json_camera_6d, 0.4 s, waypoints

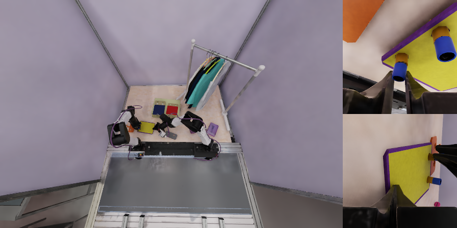R -173 150 996, -79 57 22, -54 -50 -68, 0. L -320 144 978, -1 52 85, 82 -48 31, 16. Camera 962, -3 -47 -88
{"right": {"position": [-0.173, 0.150, 0.996], "rotation": [0.279, 0.655, -0.702, -0.542, -0.496, -0.678], "gripper": 0.000}, "left": {"position": [-0.320, 0.144, 0.978], "rotation": [-0.573, -0.701, 0.424, 0.819, -0.484, 0.307], "gripper": 0.016}}

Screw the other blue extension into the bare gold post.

{"right": {"position": [-0.170, 0.155, 1.001], "rotation": [0.260, 0.643, -0.720, -0.564, -0.505, -0.654], "gripper": 0.000}, "left": {"position": [-0.324, 0.131, 0.979], "rotation": [-0.586, -0.720, 0.371, 0.810, -0.506, 0.298], "gripper": 0.000}}
